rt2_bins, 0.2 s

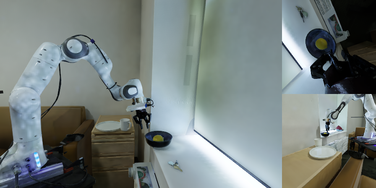R 597 -269 148, 6 -23 -97, -25 94 -24, 43. Camera -207 -847 516, 79 60 -13, 61 -79 0

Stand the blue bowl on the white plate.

0 128 127 126 128 128 128 131
